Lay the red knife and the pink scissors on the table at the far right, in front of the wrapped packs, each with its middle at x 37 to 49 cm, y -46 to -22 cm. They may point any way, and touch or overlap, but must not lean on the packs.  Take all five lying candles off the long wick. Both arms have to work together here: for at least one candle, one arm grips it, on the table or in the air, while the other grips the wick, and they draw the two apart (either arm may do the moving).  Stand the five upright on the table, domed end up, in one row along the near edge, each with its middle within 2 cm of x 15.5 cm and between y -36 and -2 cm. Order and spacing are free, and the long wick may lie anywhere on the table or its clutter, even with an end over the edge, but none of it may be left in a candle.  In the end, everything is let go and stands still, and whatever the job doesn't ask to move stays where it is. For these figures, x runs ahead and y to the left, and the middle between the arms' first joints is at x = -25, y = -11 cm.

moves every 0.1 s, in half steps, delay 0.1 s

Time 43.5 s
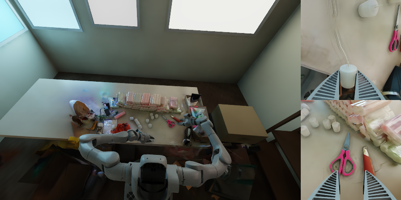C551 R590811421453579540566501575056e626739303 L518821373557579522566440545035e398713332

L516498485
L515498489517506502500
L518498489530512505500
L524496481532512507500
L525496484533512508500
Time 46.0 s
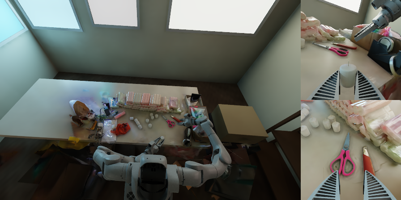C551 R590811421453579540566501575056e626739303 L543820374567525570574483435035e420751327

L507506501511504502500
L506506500511504502500
L506504500516506503500
L506508500516506503500e505516483
L506506500514506502500e503516481
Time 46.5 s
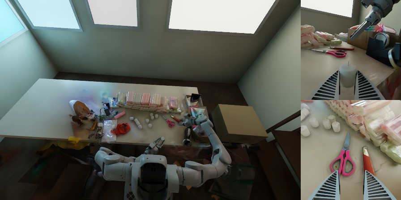C551 R590811421453579540566501575056e626739303 L544821375569517570572495430035e423755325

L502514491509506502500
L504508496504504501500
L503502500
L503502500
L503502500503500500500
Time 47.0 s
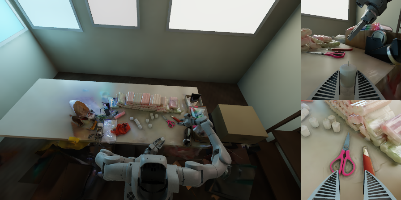C551 R590811421453579540566501575056e626739303 L544824374571516569570499429035e424757323

L504502498
L503502500
L501500501503502500500
L501500501
L504502501e501508490
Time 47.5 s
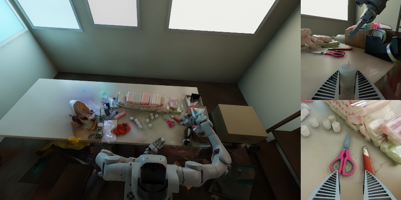C551 R590811421453579540566501575056e626739303 L544826374571515569570500428035e425758323

L506502500e502510489
L502508494
L502506494503502500500
L503502500
L504500498
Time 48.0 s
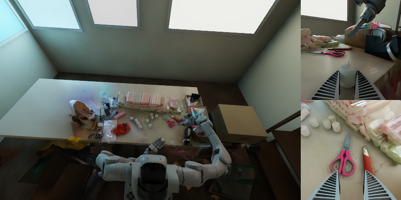C551 R590811421453579540566501575056e626739303 L544827374571514569569501428035e425759321

L504498498
hold
L503496500
hold
hold
L501498501500500500520
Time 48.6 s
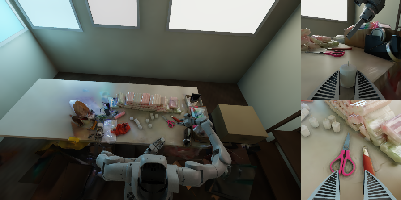C551 R590811421453579540566501575056e626739303 L545827374571514569569501428035e426759321

L500498500500500500520
L500500500500500500512
hold
hold
hold
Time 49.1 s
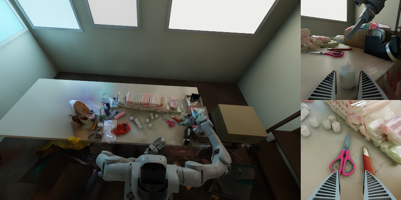C551 R590811421453579540566501575056e626739303 L545827374572513569569501428053e425759321

hold
R490502496500502500477 L493490499
R478502491500502500477 L487480497497498500500
R475500486500500500491 L484476494
R481500488 L484482494
R480500490 L483488498494496500500
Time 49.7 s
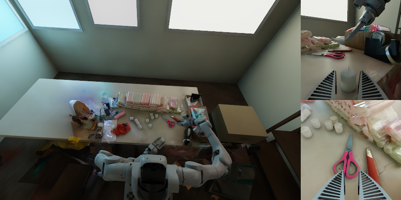C551 R586811419453579540566501575032e626740301 L542822373571514569570500428053e421756322

R475500489 L484490500487492499500
R474500487501502501500 L485492502484490500500
R475502486 L485490502486492501500
R475506483 L483492501487492499500e474490487
R475502486 L482492503487492499500e474492485
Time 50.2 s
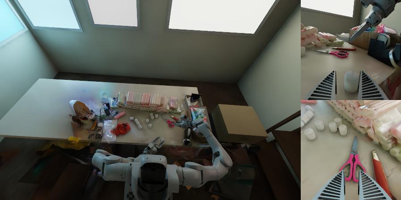C551 R579811416453578541567500575032e626741298 L539818374566521572574492434053e416753322

R474500487 L481500497484492500500
R474500487500500503500e492516491 L482498500484492500500
R472502489e492516491 L480494504486492501500
R471510482 L482492508487492499500
R471504485 L481492510487492499500
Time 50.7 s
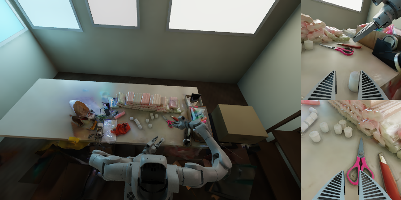C551 R573811413453578541567501575032e626743296 L535817374562530573578484440053e411750320

R471502488 L478494510486492501500
R471502490501502501500 L478494513486492501500e478488489
R471500490 L478492513487490499500e481490486
R471504485 L480504496484492500500
R471502488 L479502503484492500500
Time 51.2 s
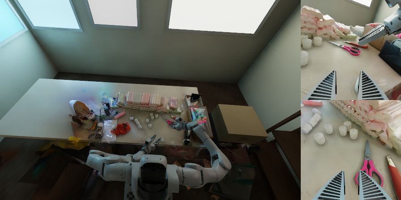C551 R566812411453577542567500574032e625745295 L530815377556538573582477449053e407746320

R471502490 L477496511487492499500
R471500490 L478494513487492499500
R470500489500500503500 L478496513486492501500
R471500490 L478496513487492499500e484486494
R472502489 L477496514487492499500e484486491
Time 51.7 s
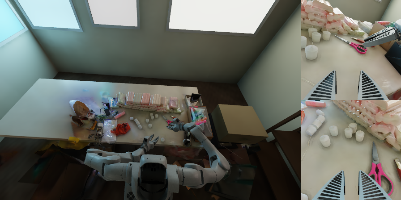C551 R559812408452577543567501574032e623747294 L525813382551546572586471458053e404741321

R471502490501502501500 L477506501484492500500
R470502492e485520492 L478502507486492501500
R468504488 L475500513486492501500
R471502490 L477498514487494499500
R474500493 L477498514487492499500
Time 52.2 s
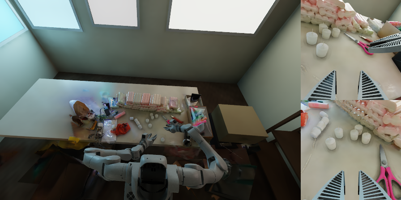C551 R551813406452576543568501574032e620751294 L519814384547555569588465468053e401737321

R473502492501500501500 L478498516487492499500
R470504492 L477498517487492499500
R468504491 L474498517487492499500
R468506488500500503500 L475498516487492499500
R467504489 L475500516487492499500
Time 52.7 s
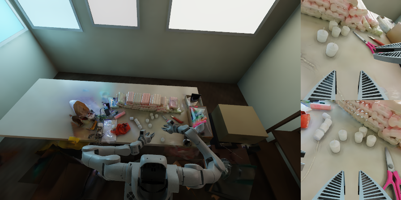C551 R545813405452575545568500573032e617754294 L514814388543563565590461479053e399731322

R467504489 L475500516486494501500
R467506489 L475500516487494502500
R467504489 L476498519489492501500e493484499
R467502492501500501500 L475500516487492499500e493484499
R467504492 L474510509484492500500
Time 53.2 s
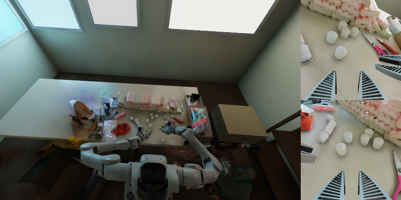C551 R538814403451575546568500573032e614758294 L508813393539570560590459489053e397726324

R467508489 L473506516486492501500
R468508491499500501500 L472502520489492501500
R470504495 L473502519489492501500
R470504495e495504503 L474504517486492501500
R469502496501502501500e496502504 L474504517486492501500
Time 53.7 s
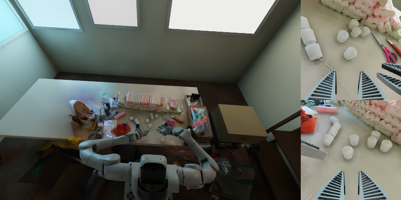C551 R530816401451575545568501573032e610761294 L502814397535577554591458501053e396721325

R470500500 L473502519487492499500
R467500498 L474502517487492499500
R467502495 L474502517487492499500
R469504496501500501500 L474504517487492502500
R470504498 L474504517487492502500
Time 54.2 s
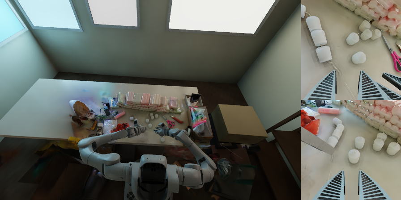C551 R523816400451574546569501572032e607762295 L496815401532583547590458513053e396717327

R470504498 L480502517487492499500e504476517
R469506496e492502506 L478504516487492499500e504474517
R470504500501500501500e496500507 L479494524489492498500
R472500505 L480498520487494499500
R469504502 L480502517487494499500
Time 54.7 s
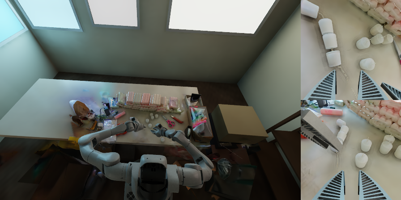C551 R516818400450573547569501572032e603764296 L490816405530587539588460524053e397713330

R470504500501500501500 L481504513487492499500
R475504502 L482504511489492501500
R477506501 L486502509490494499500e508480518
R479504503e496500507 L488502508490496499500e508476518
R482504503503500500500e502498507 L487492518493496499500
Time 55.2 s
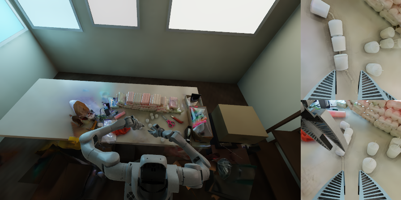C551 R509820399450573547569501572032e599766297 L486817408528591531587462533053e399710333

R486498504 L492496512494496500500
R489502504 L492504503494496500500
R487502502 L494504500493496499500
R486502504 L492504501493498499500e508480515
R488502505 L493502502494498500500e508476515
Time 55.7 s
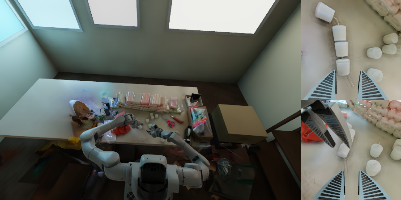C551 R506820399449572548569501572032e598766298 L483819409527593526585464538053e400708336

R489502504 L495490514497496500500
R492502503501502501500e505496507 L498496509
R493502502e507494507 L494504500494498500500
R496500504 L496504496493498499500
R493500502 L497502497e506484511
